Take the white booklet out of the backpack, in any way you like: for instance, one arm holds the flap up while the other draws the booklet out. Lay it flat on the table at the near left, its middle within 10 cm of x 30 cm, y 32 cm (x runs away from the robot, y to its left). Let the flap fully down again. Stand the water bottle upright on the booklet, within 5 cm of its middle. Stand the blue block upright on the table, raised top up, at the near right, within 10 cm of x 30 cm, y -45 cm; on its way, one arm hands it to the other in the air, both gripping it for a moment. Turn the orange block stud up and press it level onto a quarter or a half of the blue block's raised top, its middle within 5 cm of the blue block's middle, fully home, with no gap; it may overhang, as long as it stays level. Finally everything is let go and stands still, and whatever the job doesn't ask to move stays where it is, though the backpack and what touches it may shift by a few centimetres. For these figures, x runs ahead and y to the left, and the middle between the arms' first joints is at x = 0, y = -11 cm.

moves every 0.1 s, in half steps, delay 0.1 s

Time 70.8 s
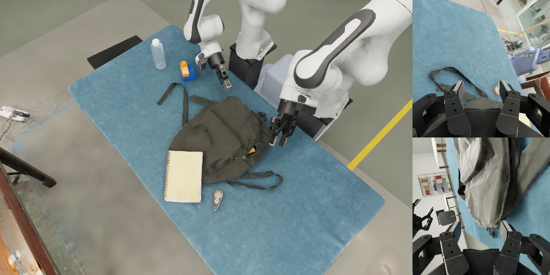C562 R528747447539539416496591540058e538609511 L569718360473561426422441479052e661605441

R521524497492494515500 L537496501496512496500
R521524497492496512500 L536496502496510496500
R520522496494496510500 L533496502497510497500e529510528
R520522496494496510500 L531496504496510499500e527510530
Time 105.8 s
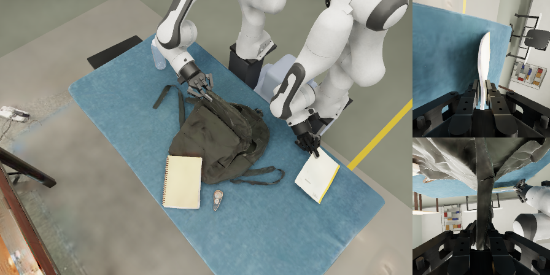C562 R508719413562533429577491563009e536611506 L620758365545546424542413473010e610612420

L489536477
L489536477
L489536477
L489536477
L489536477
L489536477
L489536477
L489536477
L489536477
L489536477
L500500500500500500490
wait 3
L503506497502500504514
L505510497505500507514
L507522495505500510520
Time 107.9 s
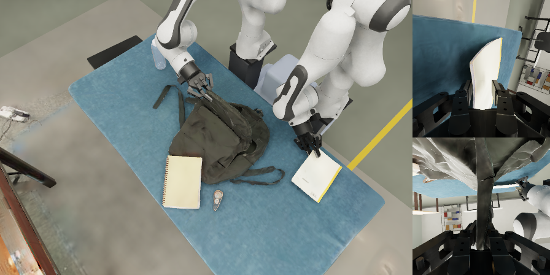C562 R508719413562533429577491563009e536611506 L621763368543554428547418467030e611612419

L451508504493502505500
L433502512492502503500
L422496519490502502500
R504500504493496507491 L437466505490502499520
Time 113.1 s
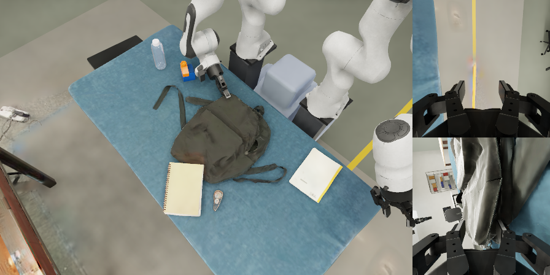C562 R528757441543533416498593536045e526618498 L647702290540579453552439441050e649605422

R489458549502496528500 L502498504
R477442568502500515500 L500498506
R471434581500502508500 L499498507
R471416563500502506540 L499498504
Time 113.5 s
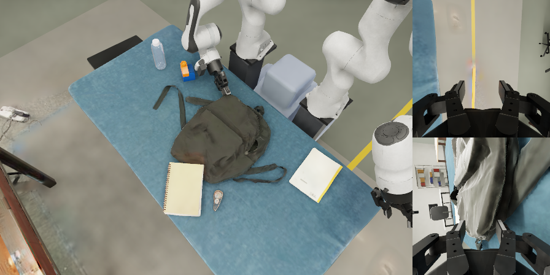C562 R526753447540540418483591537045e533612506 L647702289541579454552438441050e648605421

R474400538501502501540 L499498504
R481388515503502500538 L499498504
R490404505503500500524 L499498504
R490404505511512494512 L499498504
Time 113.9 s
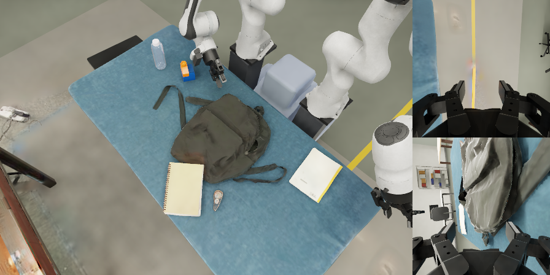C562 R521741450539540417483592536085e541607519 L647702289541579454552438441050e648605421

R489404512519522488500 L499498504
R495426514518520489500 L499498504
R486420519521526489500 L499498504
R476418527525530487500 L499498504
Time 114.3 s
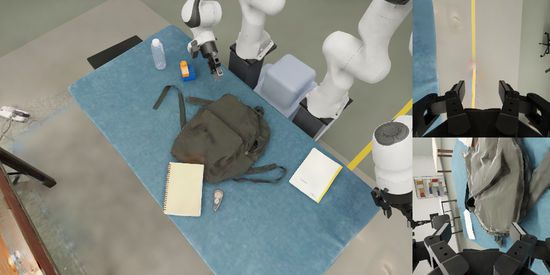C562 R517731450533544417492589544085e554604532 L647702289541579454552438441050e648605421

R479438527521526489500 L499498504
R465438533521528489500 L499500504
R454444542525532487500 L499500504
R463462539521526489500 L500502506
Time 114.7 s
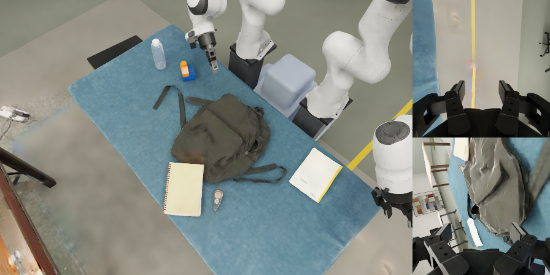C562 R512723452526550417503585553085e566604542 L647701289541579454552438441050e648605421

R453464544522530487500 L500504506
R445468547526532486500 L499504504
R456478541522526487500
R444472542523530489500
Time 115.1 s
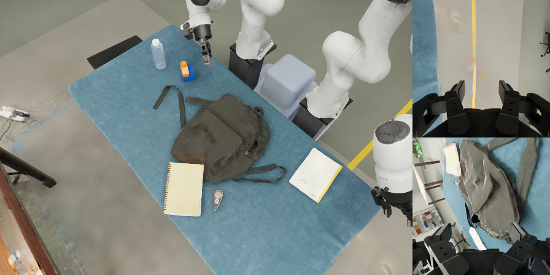C562 R505719457519557420518578560085e573606546 L647702290541579454552439441050e648605422

R435468546525534487500
R446472537522528490500
R437468541523530489500
R433468545526532486500
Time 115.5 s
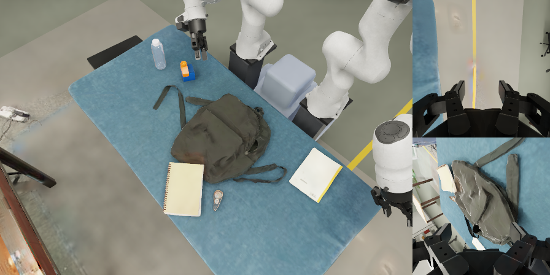C562 R496716463512565425533569564085e577606546 L647702290541579454552439441050e648605422

R444474539522526490500
R437472543523530489500
R432474549528534487500
R444480542523528489500
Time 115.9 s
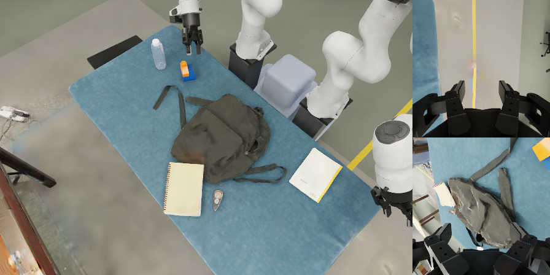C562 R489714468508571430545560566085e579606544 L647702290541579454552439441050e648605422

R436482545523530489500
R429486552528534487500
R442492545523528489500e491494465
R434496551526530486500
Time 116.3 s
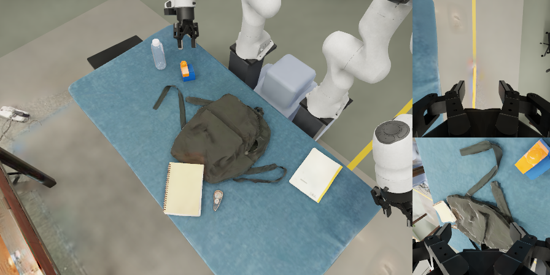C562 R481711474502577436558551564085e580606541 L647702290541579454552439441050e648605422

R428502557529534483500
R440504546525526484500
R435504552526528483500
R430506558529532480500
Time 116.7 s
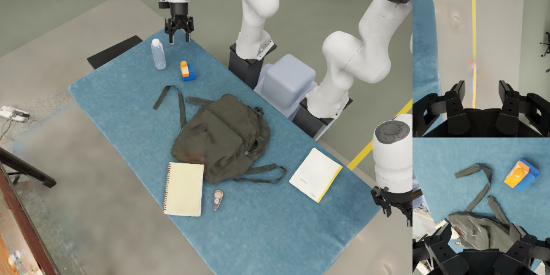C562 R473710481498584445570540559085e578605537 L647702290541579454552439441050e648605422

R442504547523526483500
R436502551524530482500
R433504558526532480500
R445502547523526483500
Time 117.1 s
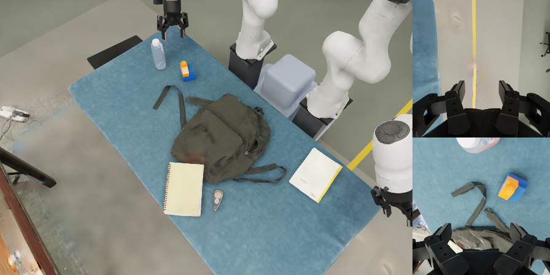C562 R464711489498590456582527551085e572604533 L647702290541579454552439441050e648605422

R438502552523530483500
R431502559527534481500
R443502549522528485500
R436500551523528483500
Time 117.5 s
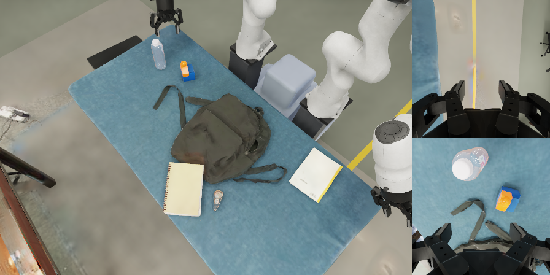C562 R457711496499594465590515541085e565603530 L647702290540579454552439441050e648605422

R437500553523528483500
R441500549525528484500
R443500546519522488500
R449500540515516492500
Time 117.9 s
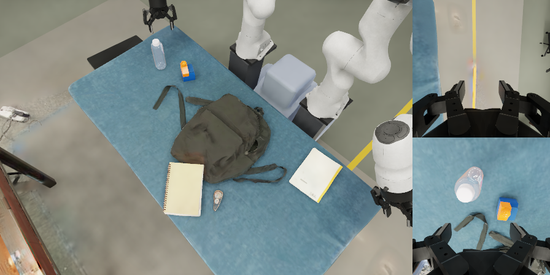C562 R450712502503596474595506531085e558603529 L647702290540579454552439441050e648605422

R454498537511512494500
R461496535510510495500
R466496532510508495500
R469494529510508495500
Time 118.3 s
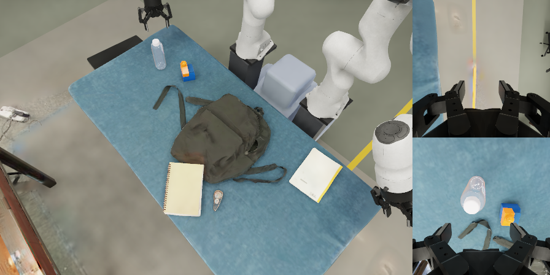C562 R446712506504597475596503528085e553604529 L647702290540579454552439441050e648605422

R472494526511508497500
R472494526510508498500
R473496527508508497500
R477496525508508497500
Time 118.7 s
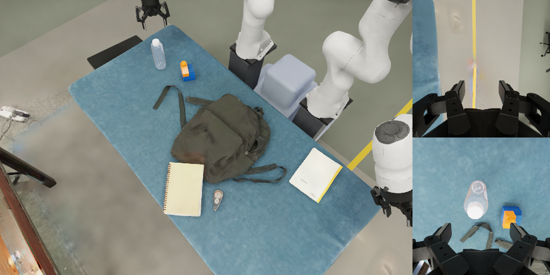C562 R443712508504597477597502526085e551604529 L647702290540579454552439441050e648605422

R480496522508506497500
R483494519507506498500
R485494516507504498500
R488494516507504498500
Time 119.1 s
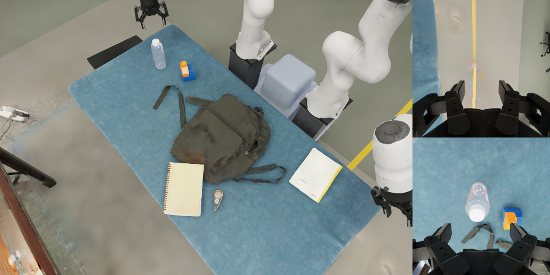C562 R442713508505597477597501525085e549604529 L647702290540579454552439441050e648605422

R488494516507504498500
R488494513506504500500
R492496509
R496500504
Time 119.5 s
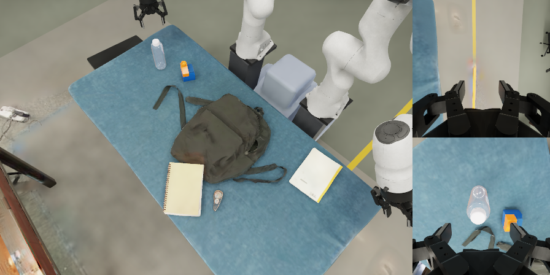C562 R441712510505598480597500524085e549604529 L647702290540579454552439441050e648605422

hold
hold
hold
hold
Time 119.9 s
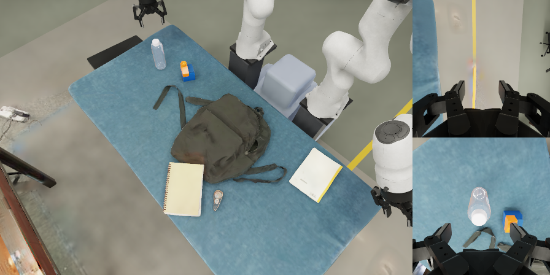C562 R441712511505598480597500524085e548604529 L647702290540579454552439441050e648605422

hold
L472506502499496504494
L442514502498494509494
L415522505499492513495
L428522506502492510500
L425530506502490510500
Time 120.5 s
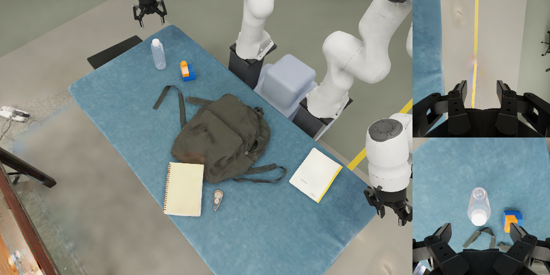C562 R441712511505598480597500524085e548604529 L638702290537580453556440443044e647605422

L425534503502488510500
L415538502502488513500
L433534497503490508500
L430532494503490508500
